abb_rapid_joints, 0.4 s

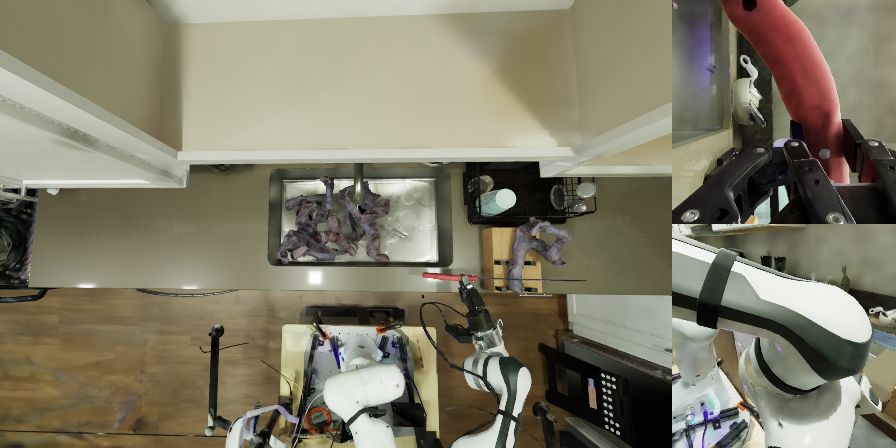R joints 16 -54 -89 -147 49 128 -38, 352 -312 150, 92 38 1, -1 -1 100, 31. Camera 420 54 1150, 9 6 -99, 5 -100 -6
MoveAbsJ [16.4,-54.4,-88.8,-147.2,49.3,128.0,-37.7], vmax, fine, tool0;
g_MoveTo 30.9;

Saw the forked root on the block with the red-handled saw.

MoveAbsJ [18.8,-52.4,-91.9,-142.4,47.0,124.8,-34.5], vmax, fine, tool0;
g_MoveTo 0.1;
